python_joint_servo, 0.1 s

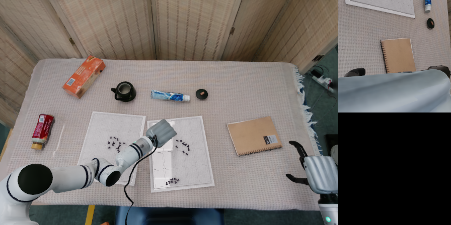R joints 2 -67 5 -88 -88 86 -5, 332 -424 196, 49 42 -77, 85 -5 52, 103, tips -17 69 145, -20 159 147, -29 79 93, -42 84 75, -56 85 63. L joints -76 -92 -3 -77 49 35 34, 448 3 68, -14 -17 -97, 67 -75 3, 10, tips 5 99 111, 25 114 141, 24 81 82, 39 86 72, 57 83 68. Camera 208 -20 875, 42 1 -91, -2 -100 -2
right.servo_j([0.036, -1.175, 0.081, -1.542, -1.539, 1.497, -0.090])
right.gripper.move(0.103)
right.move_thumb(-0.017, 0.069, 0.145)
right.move_index(-0.020, 0.159, 0.147)
right.move_middle(-0.029, 0.079, 0.093)
right.move_ring(-0.042, 0.084, 0.075)
right.move_little(-0.056, 0.085, 0.063)
left.servo_j([-1.320, -1.605, -0.046, -1.339, 0.853, 0.610, 0.595])
left.gripper.move(0.010)
left.move_thumb(0.005, 0.099, 0.111)
left.move_index(0.025, 0.114, 0.141)
left.move_middle(0.024, 0.081, 0.082)
left.move_ring(0.039, 0.086, 0.072)
left.move_little(0.057, 0.083, 0.068)

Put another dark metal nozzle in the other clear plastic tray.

left.servo_j([-1.351, -1.711, -0.039, -1.251, 0.772, 0.634, 0.644])
left.gripper.move(0.005)
left.move_thumb(0.005, 0.099, 0.112)
